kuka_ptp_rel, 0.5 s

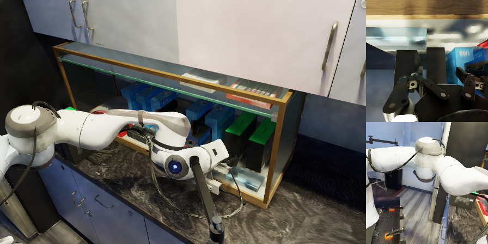R joints 4 79 -75 -100 148 124 -93, 532 -628 118, 74 -46 -49, 53 85 1, 84. Camera -252 -552 793, 83 8 -56, 6 -100 -6

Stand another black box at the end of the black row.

PTP_REL {A1 -5.19, A2 0.34, A3 1.34, A4 10.73, A5 -0.98, A6 4.80, A7 2.30}
GRIP(84.3)
